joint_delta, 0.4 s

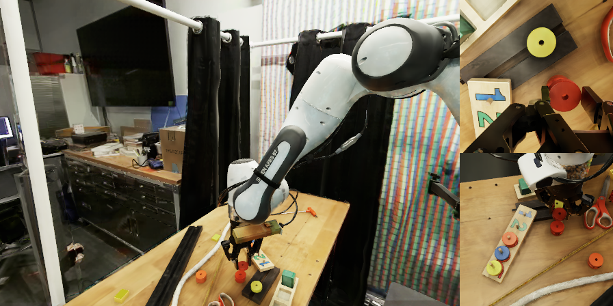R joints -12 32 14 -122 -12 152 34, 560 33 73, -3 3 -100, 40 92 1, 35. Camera 138 476 597, 70 -67 -24, -69 -72 -3

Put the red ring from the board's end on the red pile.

R535549465531471530535465
